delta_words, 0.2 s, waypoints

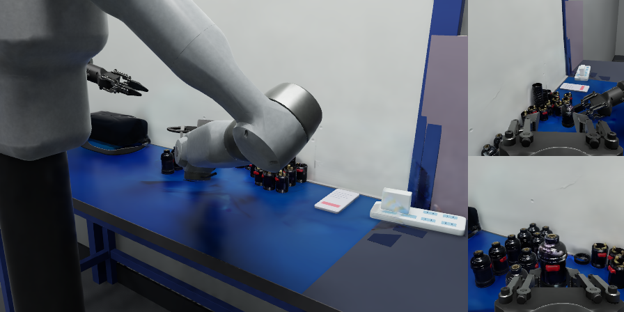R -63 388 1214, 2 32 95, 100 3 -4, 34. L -264 223 1291, 93 32 -17, -21 8 -98, 51. Camera 475, 0 31 95, 100 0 0

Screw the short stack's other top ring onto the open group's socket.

R left 5 down 42 away 6 tipright 2 close 14 L left 1 up 1 tipaway 0 open 1
